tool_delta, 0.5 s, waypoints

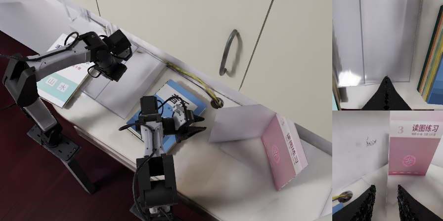R 119 1077 491, 98 15 14, 15 -1 -99, 33. L -185 1129 709, 13 98 17, 84 -2 -54, 0. Camera 1266, 0 89 45, 100 0 0

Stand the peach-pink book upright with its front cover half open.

R498502500499500498501 L500500500
